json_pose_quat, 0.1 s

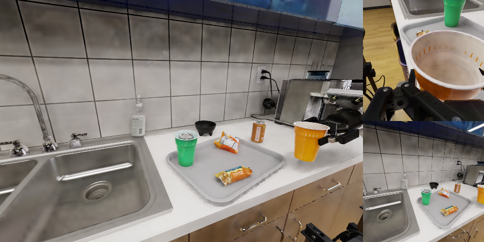R 398 -159 127, 16 91 -37, 99 -17 0, 80. Camera 83 388 332, 91 -30 -30, -31 -95 0
{"arm": {"position": [0.398, -0.159, 0.127], "rotation": [0.359, -0.634, -0.534, -0.429], "gripper": 0.080}}

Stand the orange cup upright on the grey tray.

{"arm": {"position": [0.447, -0.087, 0.128], "rotation": [0.300, -0.698, -0.443, -0.475]}}
